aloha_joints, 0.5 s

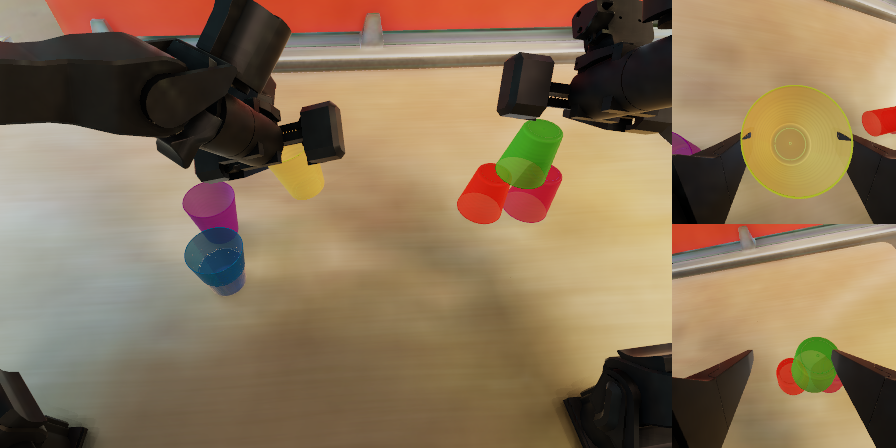R joints 4 63 55 -34 1 11, 329 -289 210, 74 4 -67, -7 -99 -13, 72. L joints -43 89 65 -25 -9 -38, 323 41 148, 57 -33 -75, -13 -94 31, 67. Camera -55 -1 465, 63 -3 -77, -5 -100 0
[-0.755, 1.561, 1.138, -0.441, -0.157, -0.665, 0.78, 0.073, 1.107, 0.964, -0.596, 0.019, 0.192, 0.83]

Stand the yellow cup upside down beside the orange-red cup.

[-0.701, 1.464, 1.247, -0.519, 0.022, -0.908, 0.71, 0.241, 1.113, 1.144, -0.758, -0.074, 0.612, 0.83]
